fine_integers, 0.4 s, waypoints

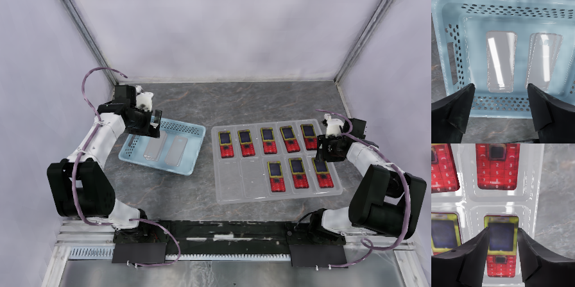R 288 -386 50, 50 2 -87, 6 -100 1, 38. L 350 309 138, 47 -10 -88, -20 -98 0, 79. Camera -111 18 857, 50 3 -87, 1 -100 -3
28803,-38630,5035,-30264,-884,-8060,3793,34990,30877,13775,29800,-2960,7688,7930

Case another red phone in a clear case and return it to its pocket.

35716,-37805,6515,-30277,-298,-7907,6398,35039,30879,12363,29784,-2948,7749,7962
